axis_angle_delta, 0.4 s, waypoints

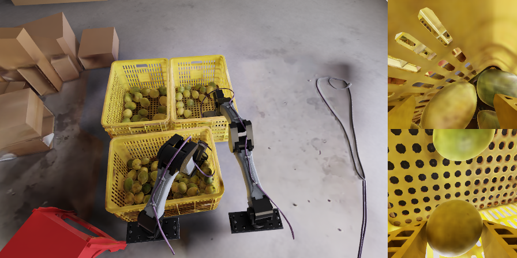R 591 -155 96, 27 -3 -96, 96 0 27, 51. L 390 11 102, 74 -12 -66, -46 -80 -38, 78. Camera -135 43 1158, 54 -3 -84, -8 -100 -1

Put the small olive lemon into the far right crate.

right position: -1.0 -1.1 -3.3; rotation: -0.39 0.92 -0.09 2.8; gripper: 2.4
left position: 0.2 0.8 -1.3; rotation: 0.74 0.41 0.53 1.8; gripper: 7.8
